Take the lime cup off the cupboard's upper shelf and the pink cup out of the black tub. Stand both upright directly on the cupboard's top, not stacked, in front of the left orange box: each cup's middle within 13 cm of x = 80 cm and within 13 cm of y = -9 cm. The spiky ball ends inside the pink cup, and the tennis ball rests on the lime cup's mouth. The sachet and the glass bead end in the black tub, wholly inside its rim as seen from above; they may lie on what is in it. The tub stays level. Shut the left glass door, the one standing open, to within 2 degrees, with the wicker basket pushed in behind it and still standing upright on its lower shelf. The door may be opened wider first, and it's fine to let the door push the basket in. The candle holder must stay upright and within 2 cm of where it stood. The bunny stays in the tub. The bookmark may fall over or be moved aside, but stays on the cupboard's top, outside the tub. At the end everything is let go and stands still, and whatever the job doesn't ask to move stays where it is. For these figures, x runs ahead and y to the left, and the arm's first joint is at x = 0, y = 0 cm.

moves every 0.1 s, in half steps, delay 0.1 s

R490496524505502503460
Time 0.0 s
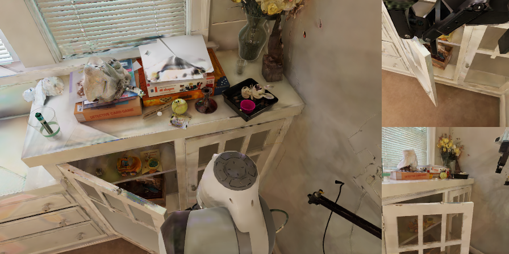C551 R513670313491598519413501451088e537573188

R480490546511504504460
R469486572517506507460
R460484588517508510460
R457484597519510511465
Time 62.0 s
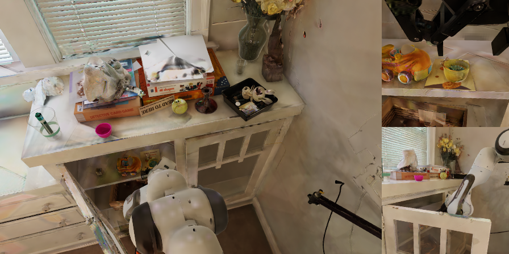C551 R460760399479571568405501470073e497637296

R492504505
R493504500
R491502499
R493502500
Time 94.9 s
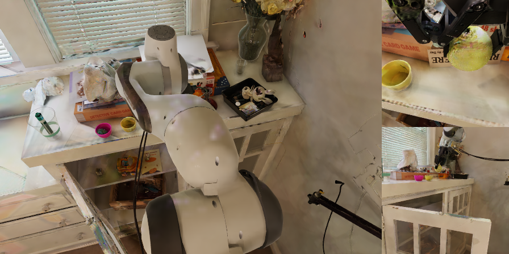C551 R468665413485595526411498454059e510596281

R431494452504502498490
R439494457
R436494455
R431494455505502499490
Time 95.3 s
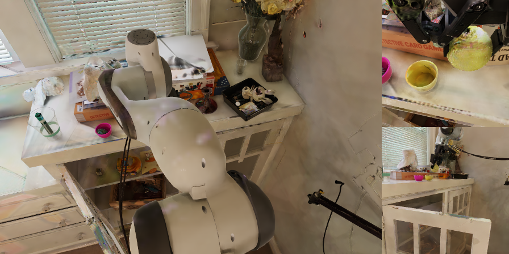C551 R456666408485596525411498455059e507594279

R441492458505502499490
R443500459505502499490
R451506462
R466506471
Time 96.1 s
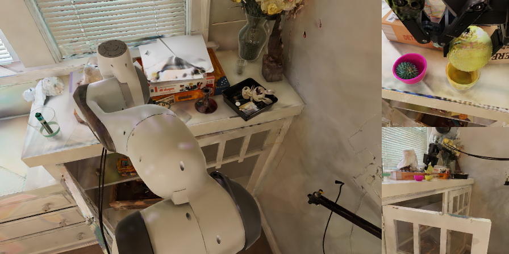C551 R443669402485596526410498456059e502593277

R501516491
R501516491
R501512491
R501512494
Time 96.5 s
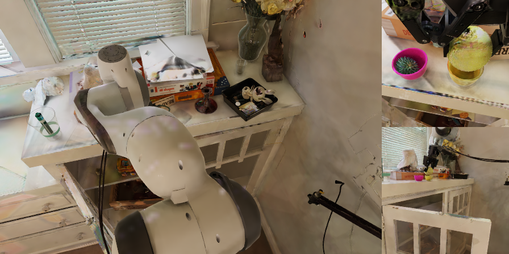C551 R442673401486596526410498456059e502593277

R503514495
R502516497
R502516497
R503510499
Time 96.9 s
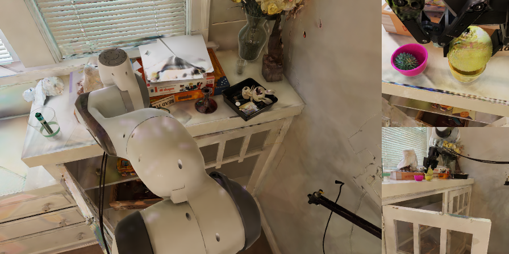C551 R442675400486596526410498456059e502593277

R503506499
hold
hold
hold
R503502499505500499521
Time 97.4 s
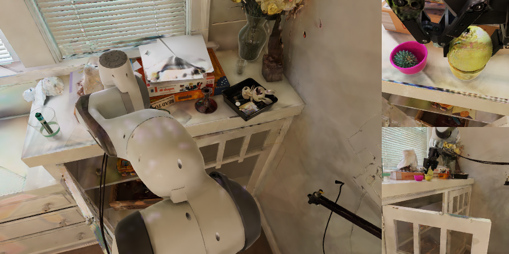C551 R442675400486596526410498456059e502593277

R504502498504500498521
R503500495503500499521
R504498493501500498514
R504494493500500500505
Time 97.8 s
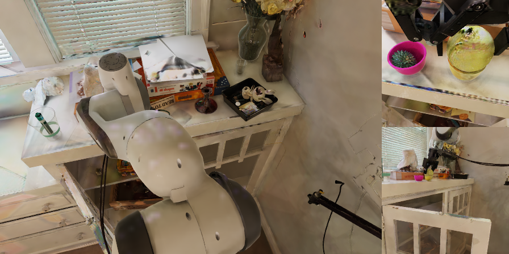C551 R442676401486595528410499456077e502593277

R503492495
R502494497
R501496498
hold
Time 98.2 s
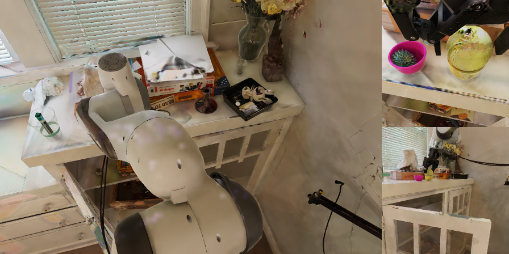C551 R443675400486595528410500456080e503592276

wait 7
R503478490
R507454481
R512422463
R518396446
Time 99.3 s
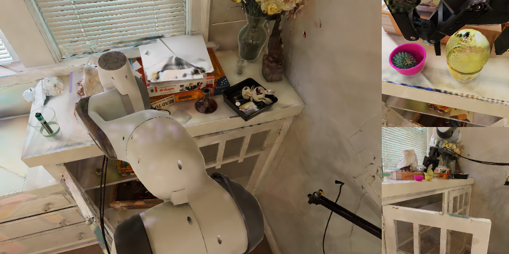C551 R443673400486595529410500456080e503591275

R508418419497496501500
R496452400497492501500
R487486392497490501500
R479516390497488501500
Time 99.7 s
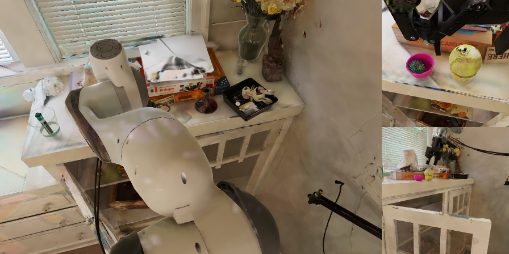C551 R443661392486595529410500456080e505583267

R475528397499486502500
R472534398502486501500
R478524422502488501500
R477522421502488501460
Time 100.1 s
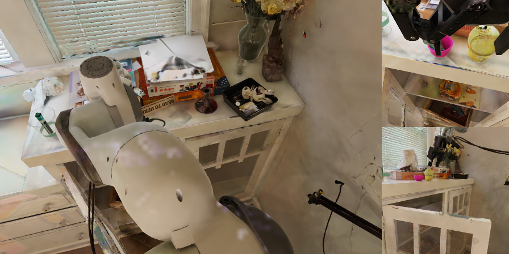C551 R440665378485595527413500451080e506578259

R475520420502488504460
R468524412502488504460
R475516427502488504460
R475516425503488502460
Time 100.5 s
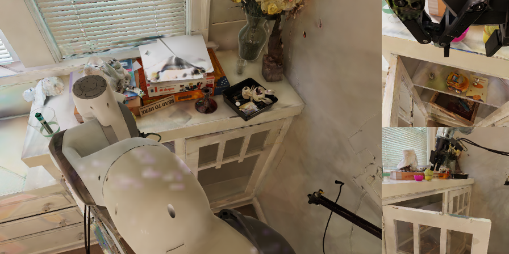C551 R436670367484595526415500448052e506575254

R471516423503488502460
R467522413503486502462
R472514430502488504472
R471516427502490504481
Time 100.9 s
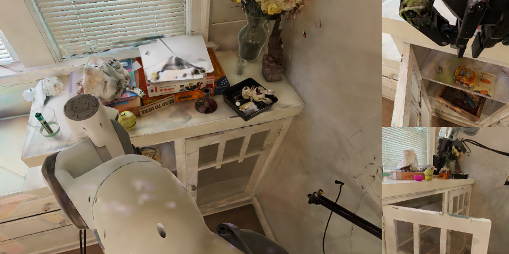C551 R432674357483595526417500444014e506572248

R470516424502488504491
R465520417505488503500
R471514432503490502500
R470514429503490502500
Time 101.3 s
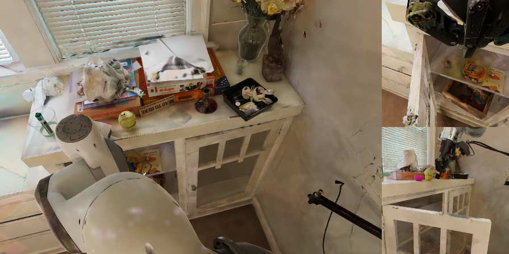C551 R428679345481595525420500439000e506571244

R469514426502490504500
R464518419504490505500
R470512433504492505500
R470512429502492504500
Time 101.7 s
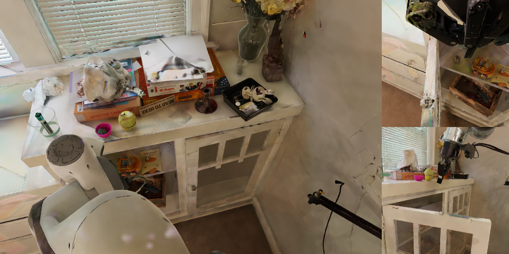C551 R424684334479595524423500436000e506570240

R468512428503490502500
R464516419502490504500
R469510435504492505500
R468512432504492505500
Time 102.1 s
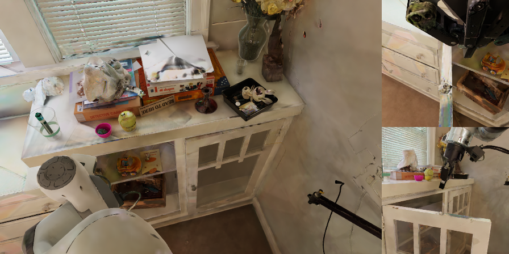C551 R421687325478595523426499433000e506569237

R467514430505492503500
R463520420503490502500
R469512438503490502500
R472522442506490501500
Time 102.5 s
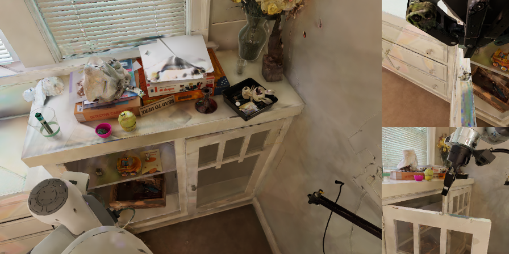C551 R417692314476595522428498430000e505569235

R473530443506490501500
R470542436506490501500
R473560447503490502500
R477576461502492504500
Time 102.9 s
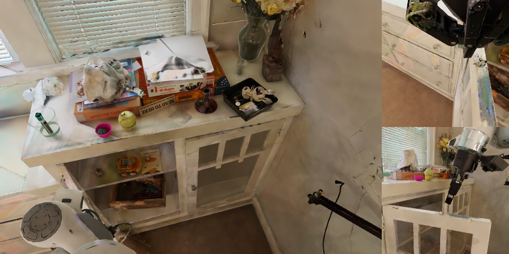C551 R415697305476594523431500428000e504569235

R480578479502492504500
R487586499500496504500
R491590511
R490584517
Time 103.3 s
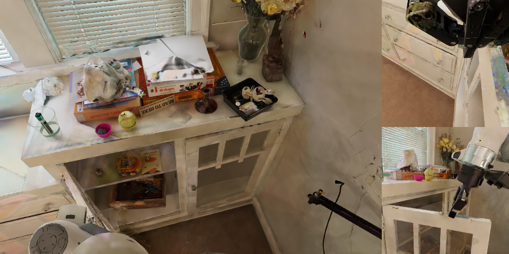C551 R416708301476594523432501426000e501571241

R505564535501502505500
R517544554505506508500
R524528565508508507500
R533514570509510508500
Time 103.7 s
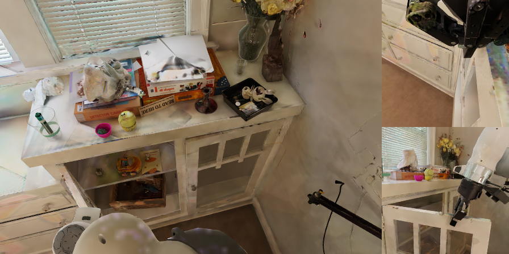C551 R421718304474594524430499428000e497575249

R541508575510510506500
R545504578510512506500
R546504583510512506500
R544504584510512506500
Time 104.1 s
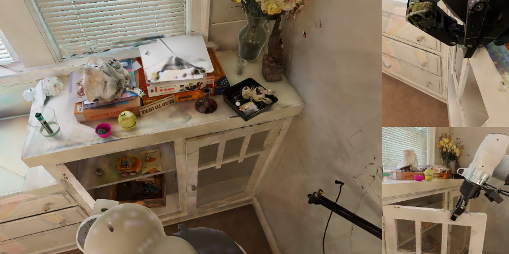C551 R430719314473592530425499434000e495576250

R540506582512512507500
R534508588514512508500
R531510590517510507500e419542508
R526512594517512507500
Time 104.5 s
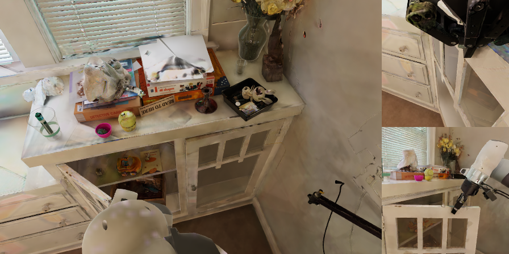C551 R440718325471589536419498442000e490578250

R525512599520510505500
R527510604520508505500
R526510606521508503500
R520508612521506503500
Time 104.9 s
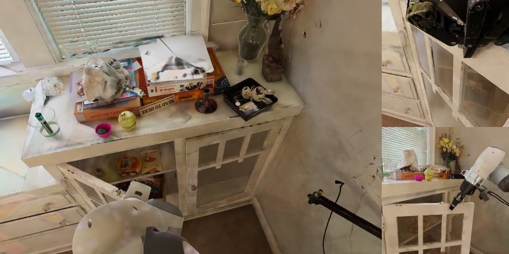C551 R446718336470584545414496450000e482583252

R515508616524504503500e457560549
R511510616524504503500e466560554
R507510618521502503500
R504512616521502503500
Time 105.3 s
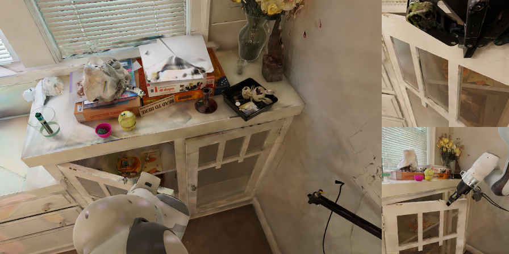C551 R451718351471579555410498456000e478589257

R497512603519500504500
R491512597515500502500
R487510592513498501500
R482506594512498500500
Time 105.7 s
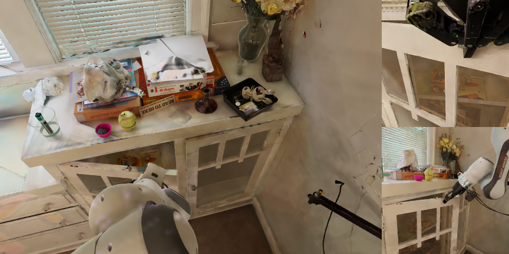C551 R454719365472573562408498461000e480594266

R479508594512498500500
R477512591510498499500
R476518584507498500500
R477518567
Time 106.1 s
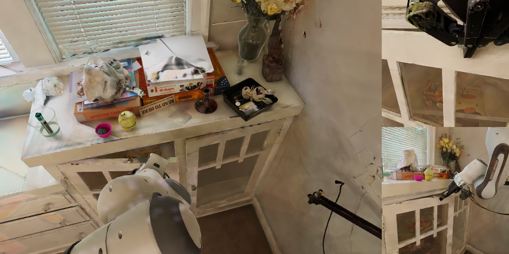C551 R454717375472570565408499461000e481598270

R477518554
R476518544
R477516540
R476514541e516520528
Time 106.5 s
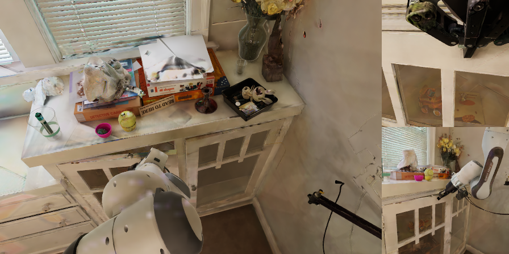C551 R453718382472569567407499462000e482601273

R478512538e515518525
R478512538
R480510537502496497500
R480510537503496495500
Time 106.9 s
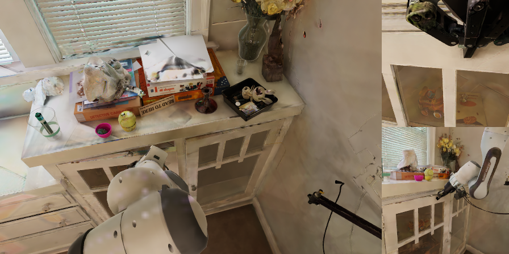C551 R452719384472569566407497463000e483601275

R480510537503494495500
R479510539503494495500e512520523
R480510537502494497500
R482508534502496497500
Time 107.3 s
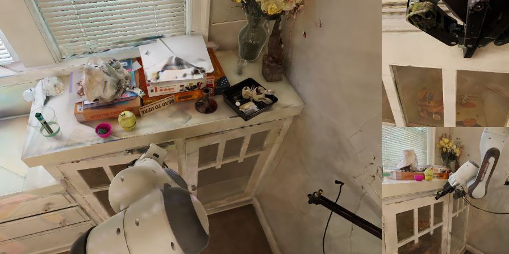C551 R452719386472570566407498463000e484602276

R483506529503496495500
R485506526503496495500
R484506523503496495500
R484506523503496495500
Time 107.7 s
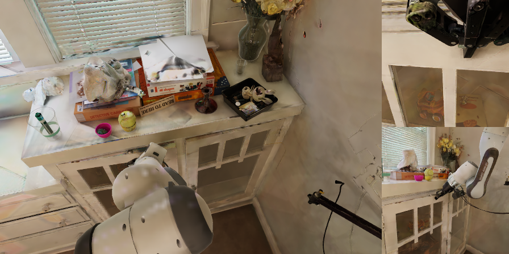C551 R451719387472570566407498463000e485602277

R485506521
R486506515
R491506511
R494504506
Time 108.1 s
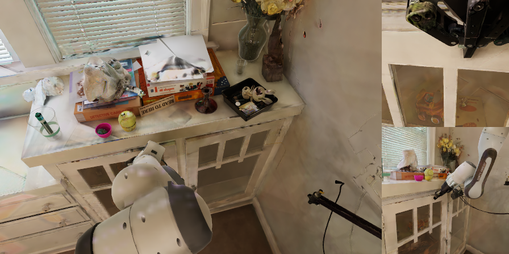C551 R450719389472569566408500462000e485603278

R496502502
hold
R500498504
R500498504
R505494484
R510490467
R518482438502500501540
